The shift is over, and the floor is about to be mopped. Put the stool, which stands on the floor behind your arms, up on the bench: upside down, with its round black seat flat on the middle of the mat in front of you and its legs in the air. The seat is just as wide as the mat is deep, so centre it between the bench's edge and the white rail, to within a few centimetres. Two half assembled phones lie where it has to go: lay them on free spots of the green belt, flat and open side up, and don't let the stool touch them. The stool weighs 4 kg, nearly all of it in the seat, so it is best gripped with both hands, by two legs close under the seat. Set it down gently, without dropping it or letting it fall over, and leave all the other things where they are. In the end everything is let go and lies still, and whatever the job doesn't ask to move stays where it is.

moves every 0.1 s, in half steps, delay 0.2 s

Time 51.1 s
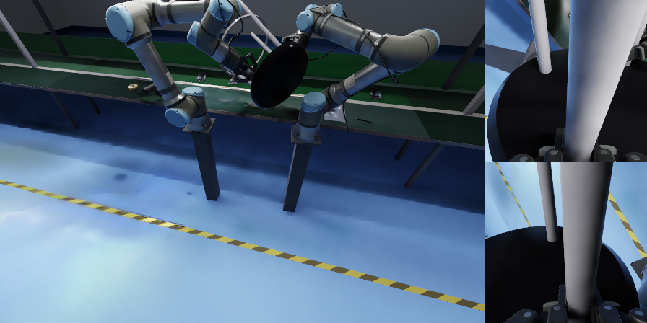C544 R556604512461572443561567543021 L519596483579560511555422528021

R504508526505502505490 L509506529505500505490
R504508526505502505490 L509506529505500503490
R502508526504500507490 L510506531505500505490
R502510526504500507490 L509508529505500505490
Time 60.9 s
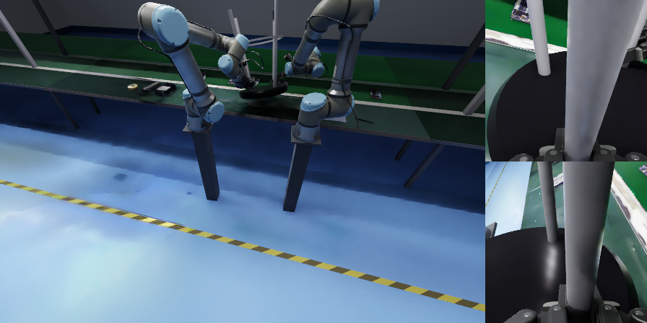C544 R548651598418557505533541585021 L512646566543567561590467473021

R497504505507500502490 L497508505507500502490
R497504503507500502490 L497508505507500504490
R497506503507500504490 L497508505507502504490
R497504503507502504490 L495508505507502504490
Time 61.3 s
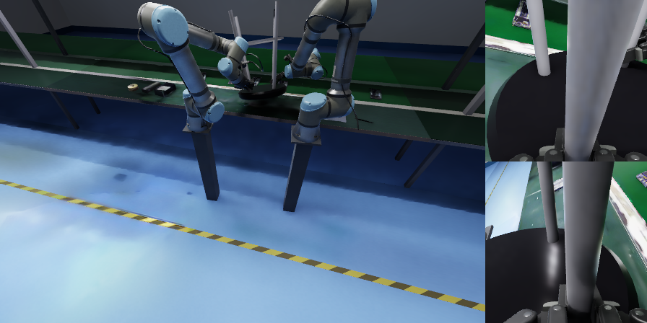C544 R547652599417555508533538587021 L511647567542565563591469471021

R495504503507502504490 L495510505507502502490
R497504503507502502490 L497510505507500502490
R497504503507500502490 L497510503507502502490
R497504503507500502490 L497508503507502504490
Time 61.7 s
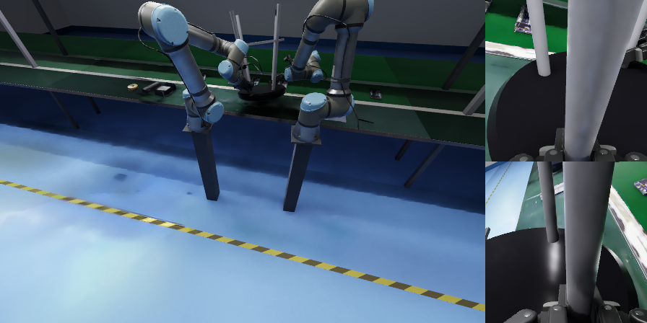C544 R546652600416552511533534588021 L510649569541563566591473469021

R495504503509500504490 L497508503507502504490
R497504503509500504490 L495510503507500504490
R496504501507500504490 L497510503507500502490
R496504501507500502490 L497510503507500502490
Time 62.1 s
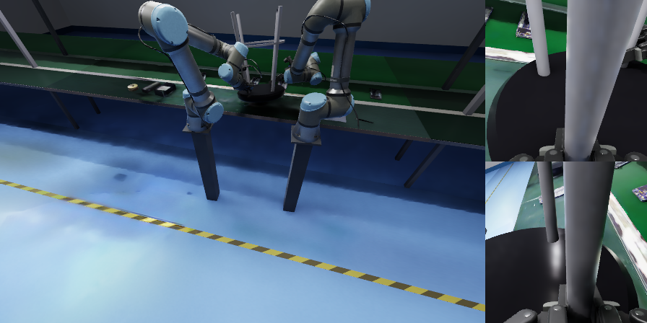C544 R546653601415550514532530590021 L509650569540561569591476467021

R496506501507502502490 L497510503507502502490
R496506501507502502490 L497512503507502504490
R496506501507502502490 L497510503507502504490
R497506503507500502490 L497510503507500502490
